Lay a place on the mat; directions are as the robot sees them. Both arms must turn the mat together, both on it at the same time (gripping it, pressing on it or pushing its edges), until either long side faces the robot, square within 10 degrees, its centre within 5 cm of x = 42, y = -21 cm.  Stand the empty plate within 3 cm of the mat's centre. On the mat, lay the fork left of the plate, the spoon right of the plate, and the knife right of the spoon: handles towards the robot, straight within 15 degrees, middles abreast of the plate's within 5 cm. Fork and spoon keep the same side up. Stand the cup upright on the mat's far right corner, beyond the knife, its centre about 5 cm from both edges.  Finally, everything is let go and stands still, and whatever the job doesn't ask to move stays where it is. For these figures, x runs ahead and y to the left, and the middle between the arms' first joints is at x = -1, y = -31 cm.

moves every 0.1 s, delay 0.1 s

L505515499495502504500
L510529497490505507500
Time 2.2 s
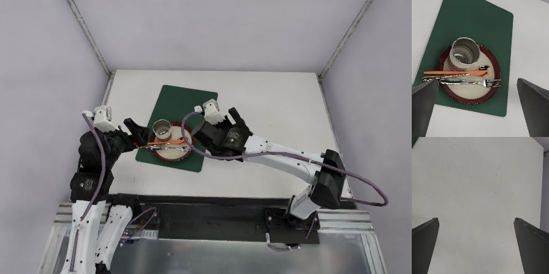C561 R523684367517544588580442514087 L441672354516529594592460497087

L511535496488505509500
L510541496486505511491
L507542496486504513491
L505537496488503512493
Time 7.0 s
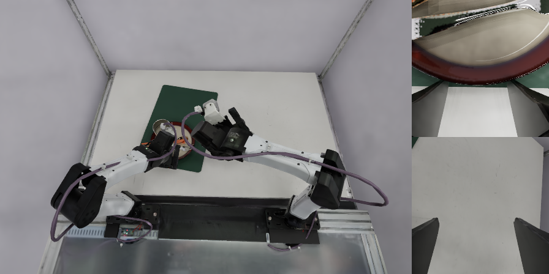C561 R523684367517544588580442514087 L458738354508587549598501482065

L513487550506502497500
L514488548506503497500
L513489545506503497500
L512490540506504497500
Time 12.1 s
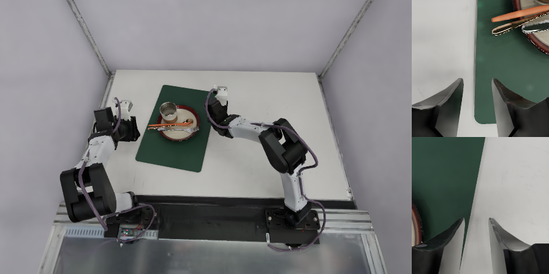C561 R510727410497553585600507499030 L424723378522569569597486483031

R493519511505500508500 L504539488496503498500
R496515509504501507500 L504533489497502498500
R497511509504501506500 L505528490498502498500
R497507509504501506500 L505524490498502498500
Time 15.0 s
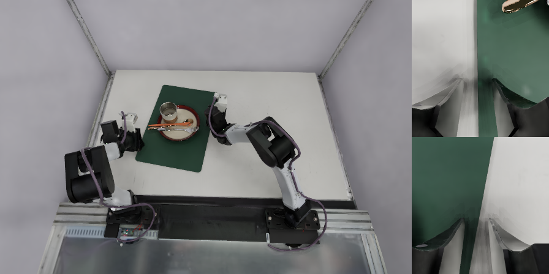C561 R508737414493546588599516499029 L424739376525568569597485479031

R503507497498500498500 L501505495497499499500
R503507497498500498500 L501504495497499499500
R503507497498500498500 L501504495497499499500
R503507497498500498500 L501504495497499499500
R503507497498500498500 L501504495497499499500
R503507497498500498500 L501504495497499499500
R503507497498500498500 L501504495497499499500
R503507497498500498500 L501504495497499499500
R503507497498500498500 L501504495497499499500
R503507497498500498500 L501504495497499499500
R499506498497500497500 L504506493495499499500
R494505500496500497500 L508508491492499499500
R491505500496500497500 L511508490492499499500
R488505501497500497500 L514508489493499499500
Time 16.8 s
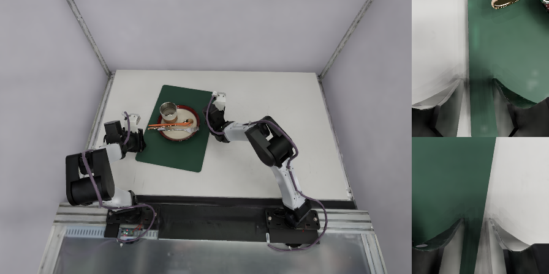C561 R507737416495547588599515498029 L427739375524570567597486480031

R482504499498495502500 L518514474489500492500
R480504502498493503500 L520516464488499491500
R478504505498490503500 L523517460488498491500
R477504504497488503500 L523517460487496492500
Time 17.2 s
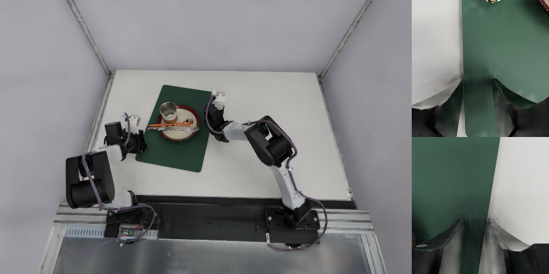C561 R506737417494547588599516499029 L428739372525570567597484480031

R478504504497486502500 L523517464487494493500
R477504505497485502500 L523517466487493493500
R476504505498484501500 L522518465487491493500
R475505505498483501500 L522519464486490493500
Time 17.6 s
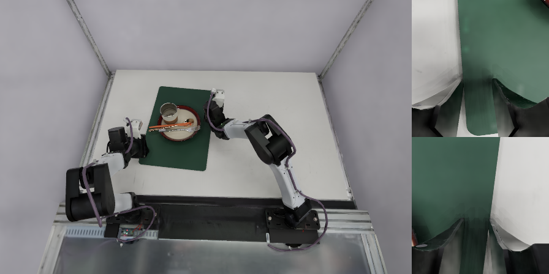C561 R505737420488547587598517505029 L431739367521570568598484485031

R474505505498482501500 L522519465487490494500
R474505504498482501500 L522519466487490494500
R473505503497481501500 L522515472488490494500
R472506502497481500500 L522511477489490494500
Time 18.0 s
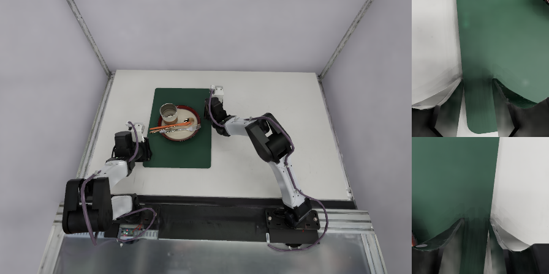C561 R503737424480547586598517514030 L435739364515570570599485494031

R472506501497481500500 L523509479488490494500
R471506500497481500500 L523508480489490493500
R471506499497481500500 L523507481489489493500
R471506498497481500500 L524505483490489493500
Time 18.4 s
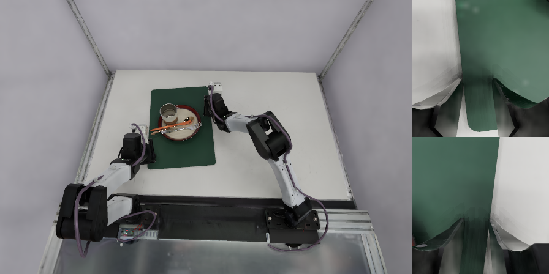C561 R501737429471547583596517524030 L439739361509572569599485503031

R471507498497482500500 L525504484491489492500
R472507497497482499500 L525503485493489492500
R471508496497482499500 L526503485494489492500
R471508495497482499500 L526503485495489492500
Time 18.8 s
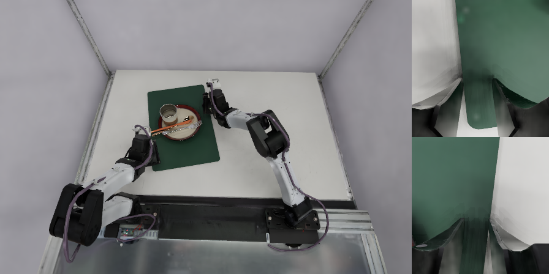C561 R498737432463547580593518533030 L443739358502574567598485513032

R471509494496482499500 L528501487496489492500
R471509493496481499500 L528500490497489491500
R471510492496481499500 L530499492497488490500
R471510491496482498500 L531498495498488490500
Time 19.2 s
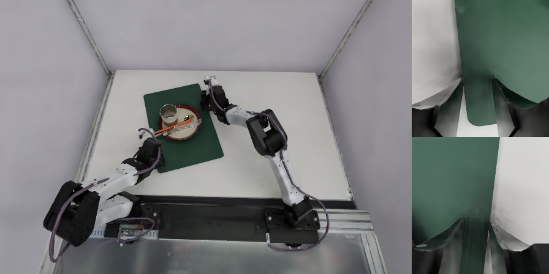C561 R495737435454547576589518542030 L448739355496575566596485522032

R471511490496482498500 L533496497500487489500
R471511490496482498500 L535494499501488489500
R470512489495482499500 L537495499501487488500
R470512488495482499500 L539496499501488487500
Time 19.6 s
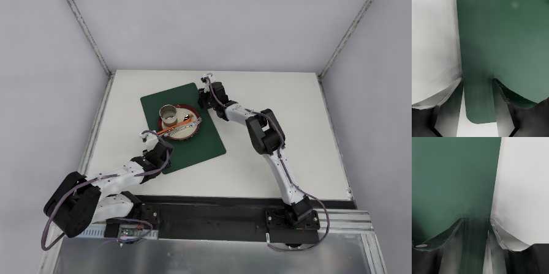C561 R491737438447547571584518551030 L452739352487575565594488533032

R470513487495482498500 L541495501501487486500
R471513486495482498500 L542495502502487484500
R470513485495482498500 L545495503502487483500
R471514485495483498500 L547495504502487483500
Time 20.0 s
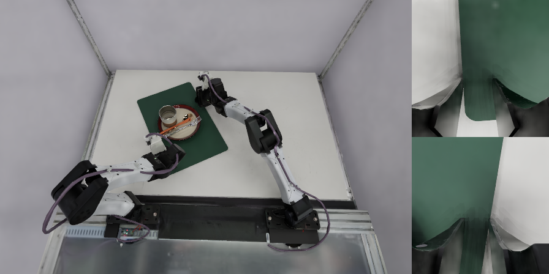C561 R487737440440547565578518560030 L456739350478574563590490543032

R470511485497483499500 L550495505503490482500
R470509485498483500500 L553494505504492482500
R472513482499484502500 L556494506506496481500
R472517481500484504500 L560494507506500481500
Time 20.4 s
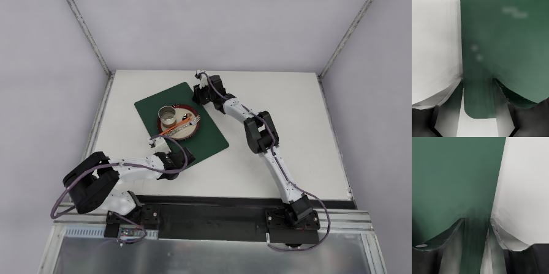C561 R484737442433545559572518567030 L460739348472573562587492549032

R471514481502485506500 L561494508507502481500
R468511483504484508500 L564493509507503481500
R467512482505484509500 L567493509508504481500
R466513481505484509500 L569493510508504481500
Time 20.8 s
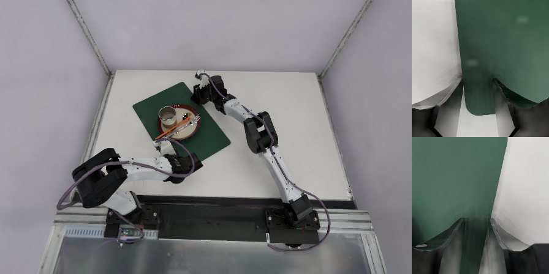C561 R481736443426537557566518573030 L464739347471569566588493547032

R465512480505484511500 L569493511507503480500
R464511478506484512500 L569494512505503479500
R466514476502485509500 L566494512504502478500
R468517475497486505500 L564494512504502478500
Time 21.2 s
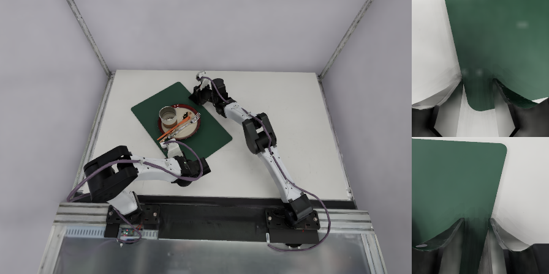C561 R479736445419522555558515580030 L470739347471567568590494544032

R473514476495489502500 L556493511503502478500
R478511478494491500500 L549493511503501480500
R490503485495495499500 L535491509502500483500
R500495493497498499500 L523489508501500487500
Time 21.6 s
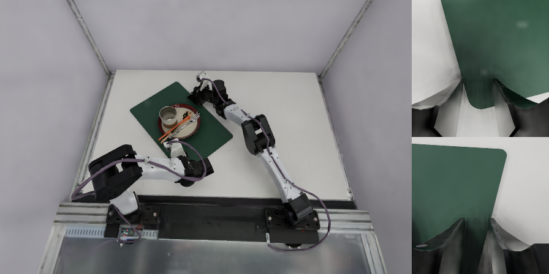C561 R478736445417519553556515582030 L471739347471567569590494543032

R505490498499499499500 L516488507500499489500
R508478493497502499500 L513467504500505489500
R510466487496506499500 L509446500501510489500
R517466482495513498500 L502437509504515490500
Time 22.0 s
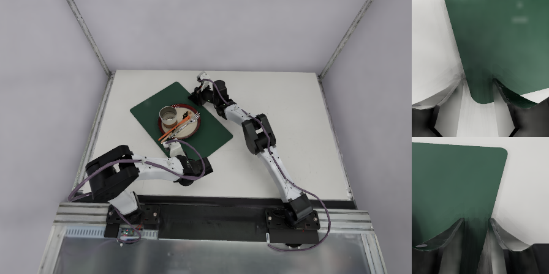C561 R479736443418521553556516581030 L471736344475571565591494542032

R521468480496518499500 L495439519505516491500
R516467486500518501500 L494457523505514494500
R513467490503519502500 L490471529504514497500
R512466492504519502500 L492477535505516497500
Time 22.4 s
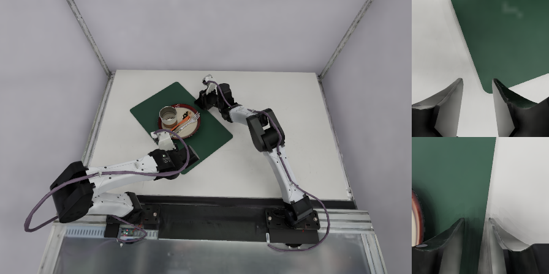C561 R489736436427530561567521571029 L463724346484573566594491533032

R513466489504520502500 L490476544506516495500
R513466487503520502500 L492471552510517492500
R513466487503521502500 L495468555512519491500
R513466487503521502500 L496466557513521491500
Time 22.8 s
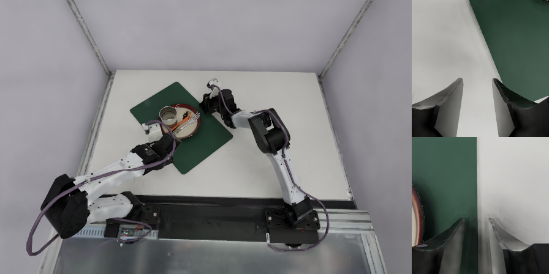C561 R495736431438533571579521558029 L452725353487579561596495527032

R507466492504516502500 L505466550515518492500
R507465491505516502500 L504464553516518492500
R509465490505517503500 L500462557517518493500
R513465485504519502500 L492461564518518493500
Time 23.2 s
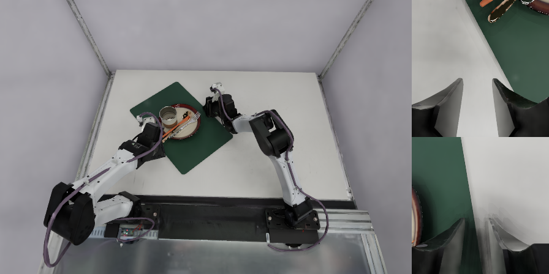C561 R500736427450536579586520546029 L447725358497582558598492516032

R507465490504515503500 L495460560519514494500
R506465490505516503500 L499457565521517494500
R501465496506511503500 L506456558522514495500
R505465490505514503500 L498456566522514496500
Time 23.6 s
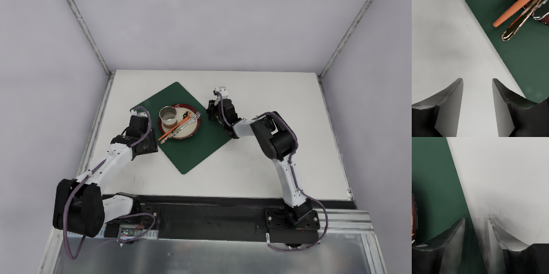C561 R505737422461539584592520534029 L442725364506583555599487508032

R501465494506510503500 L498457559523510497500
R504465490505513503500 L492457566523511497500
R500465494506510503500 L496458559523509498500
R503465489505513503500 L491459567522512498500
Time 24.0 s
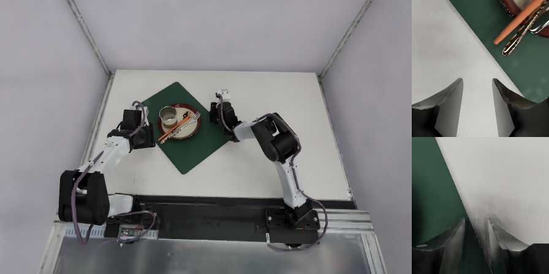C561 R508737419469541586595519525029 L439725370512583554599484502032

R500465492506510503500 L494459561523510500500
R504465487505513503500 L489460568523512500500
R500465492506510503500 L493461560523509500500
R503465489505513503500 L489461567523511500500
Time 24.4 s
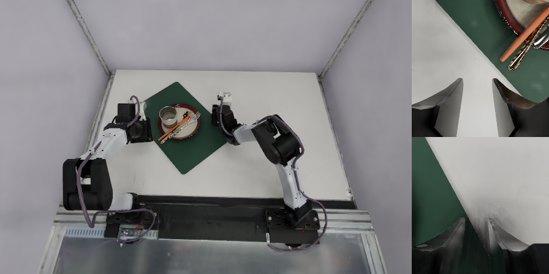C561 R511737415478543588597518516029 L436725376518583553598482496032

R504465485505515503500 L485464573523512500500
R502465488505512503500 L488463568522511501500
R504465484505514503500 L486466572522512501500
R505465484506516504500 L486467572522514502500
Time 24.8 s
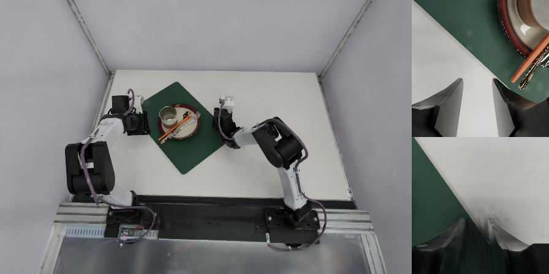C561 R514737410488545588599516505029 L433726384523582552597479490032

R503465488506513504500 L487465566522512502500
R503465485506515504500 L484470568521512502500
R504465484506516504500 L485472568520513502500
R503465487506513504500 L488470564520511502500
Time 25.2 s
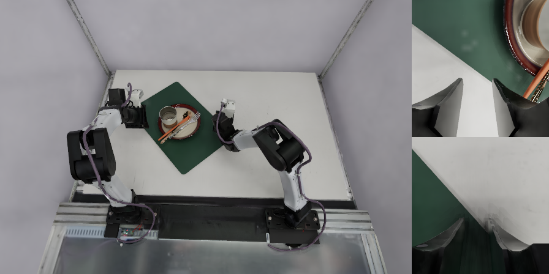C561 R518737405499547588599515493029 L430727394529580552596478481032

R504466484506515503500 L485473567520512502500
R500465491507511504500 L489472551519509502500
R501466486507513504500 L486472561519511502500
R502466481507515504500 L483475566519512502500
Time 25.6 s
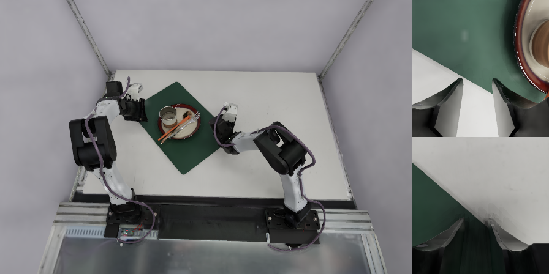C561 R521737400510549587598512482029 L427728402534579550594477474032

R504466476506517504500 L480477575519514502500
R499466482506513505500 L483477563518512502500
R499468480506514505500 L484478559517513502500
R501469480506515505500 L485478558517514502500
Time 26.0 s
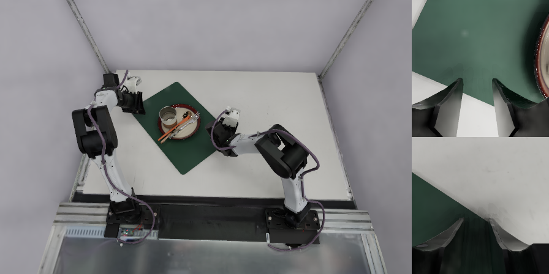C561 R524737393522550584595510469029 L423731414539578548591475466032

R502469480506516504500 L484477564518514502500
R500469484506514504500 L485480558517512502500
R498472488507512504500 L489486544516511501500
R497474491507510505500 L492487537516510501500
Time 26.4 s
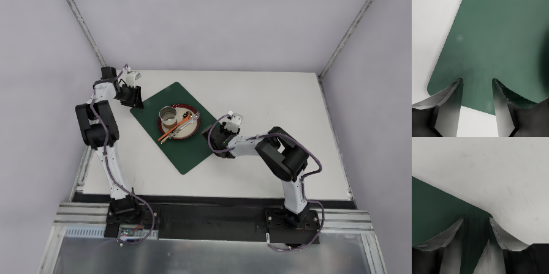C561 R528737386534551579590508457029 L420733424544577545587475458032

R495475494508508505500 L493487535516510502500
R491474498508506505500 L492486536517509502500
R490475499508505505500 L492484537518508502500
R488476500508504504500 L492482536518507502500
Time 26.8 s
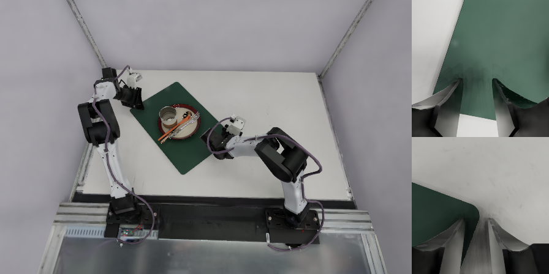C561 R530737383539552576586507450029 L420737425548577542584473453032

R487478501508503504500 L492481536518506502500
R487478501508503504500 L492481537518506502500
R486480502508502504500 L492484536517506502500
R485479503508501504500 L492484534517505503500
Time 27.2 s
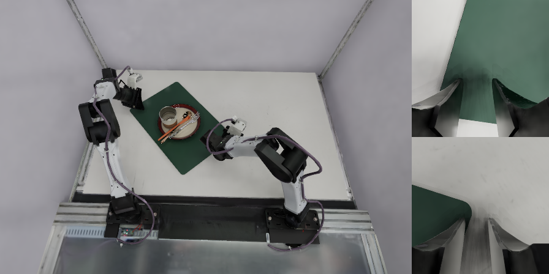C561 R531737381542552575584508447029 L420738427550576541582473450031

R484479505508500504500 L492484532516504503500
R484479506507500504500 L493484529516503503500
R483479506507499504500 L493484529515503503500
R483480506507499504500 L493484529515503503500
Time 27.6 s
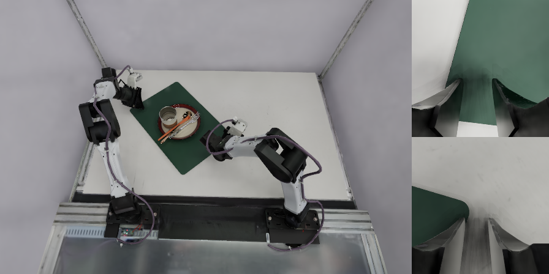C561 R532737381543551574584508446029 L420738427551576541581473448031

R483479507507499504500 L493484529515503503500
R483480507507499504500 L493484528515502503500
R486481508507500504500 L494484525513502502500
R492485507506500503500 L495485521511501502500
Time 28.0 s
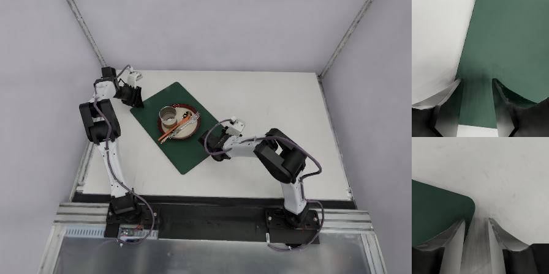C561 R528735381541551576584510448029 L419737430551574544581477445031

R499489505505501501500 L496487516509501501500
R501491504504501501500 L498492510506500501500
R500492504503501501500 L500497504
R500494503
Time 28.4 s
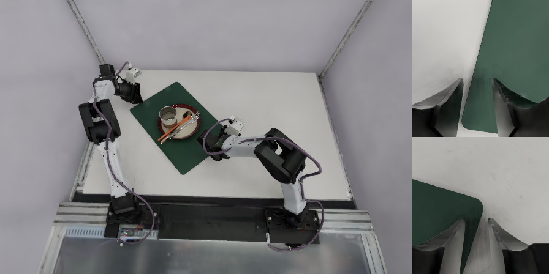C561 R528734382542549577584511447029 L418734435550570550580483443031

R499494502 L501500498
R499495502 L501500496
R499496501 L501501496
R500497501 L501501496
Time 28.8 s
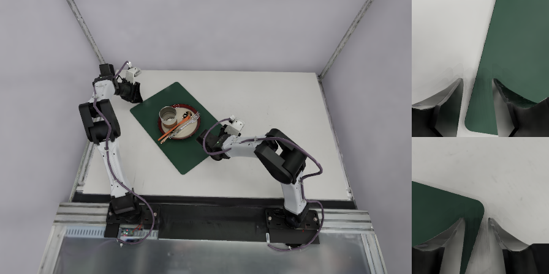C561 R528733382541548577584513447029 L418734436550570551580484443031

L501500496
L501499497
L501497498
L500496500
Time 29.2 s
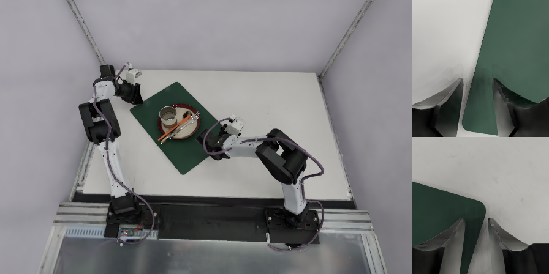C561 R528732382541548578584513447029 L418736435551571550580482443031

L500495500
L500495500
R495506494500503500500 L504502505500503500500
R490512488500506500500 L509508509500505500500
R491515489500506499500 L508510509500505500500
R496524488498504497500 L505517508500504500500
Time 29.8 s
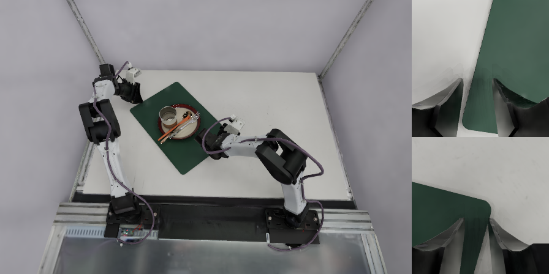C561 R523730382541548578581520445029 L418733437550570551580484442031

R508529488495502494500 L506528500496504499500
R511527490494502494500 L505531498495504499500
R511525490494501494500 L504531498494503499500
R511527489493500493500 L502529498494503500500
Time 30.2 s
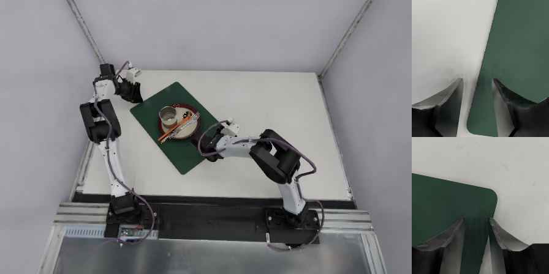C561 R523733381542548577580520444029 L418737436551571549580482442031

R510525490493500493500 L506523495495503500500
R510524490493500493500 L510519490497502500500
R510523490493500494500 L512517488497502500500
R510522491493500494500 L513516487497502500500
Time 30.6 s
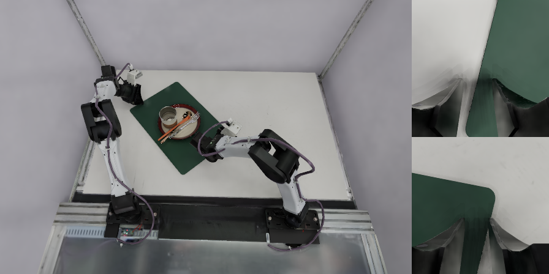C561 R523734381543548576580519443029 L418739435551571549580482442031

R509521491494500494500 L515516486495502499500
R509521491494500494500 L516516484493502498500
R508519491494499495500 L517515483492502497500
R506514493495499496500 L518513482491502496500
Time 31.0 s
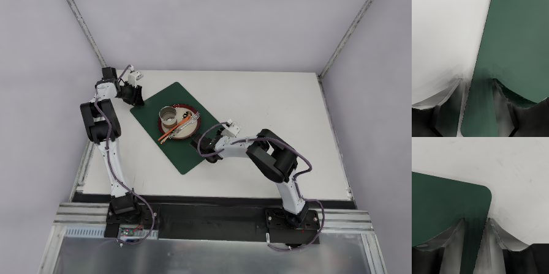C561 R524737380544548576580516443029 L419739434551571549579483441031

R504510494496499498500 L518515476489501495500
R504510494496499498500 L519517470488500495500
R504510494496499498500 L518518466488499495500
R504510494496499498500 L518518463488498495500
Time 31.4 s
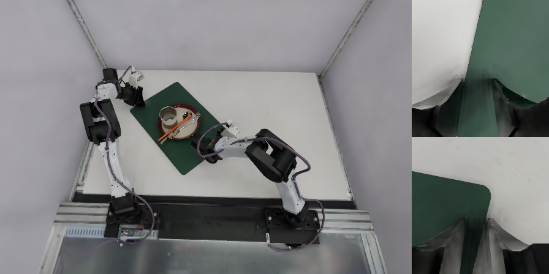C561 R524737380544548576580516443029 L421739431552570548579482441031

R503509495496500499500 L518519461487497495500
R501508496497500500500 L518519459487496495500
R500506503498494503500 L516520457485495495500
R498503510500489505500 L514521456484495494500
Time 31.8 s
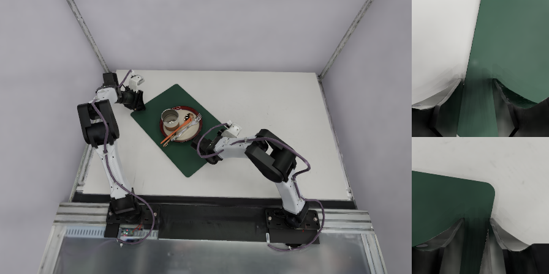C561 R526737379547546576581512443029 L422739425550570550581483443032

R496501518500486508500 L512521459484494493500
R492501524499486510500 L511521460485494493500
R491501529499487511500 L510521460485493494500
R489501531499487512500 L510521460486493494500
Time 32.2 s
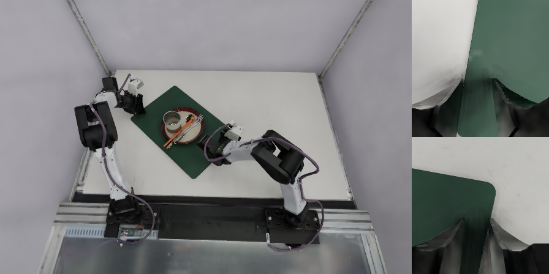C561 R530737382540545580587511451029 L422739420549570552583482447032

R487500529499486511500 L510521461486492494500
R486500527499485511500 L510521461486492494500
R485501526498484511500 L511521461486492494500
R484501524498483511500 L512521461485492494500
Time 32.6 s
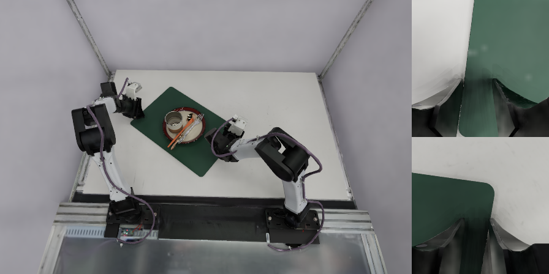C561 R532737389534545583589511457030 L421739415546570555586481452032

R484501524498483510500 L512521461485492494500
R500500500500500500500 L500500500500500500500
R500500500 L500500500500500500500
R496500492 L501500502
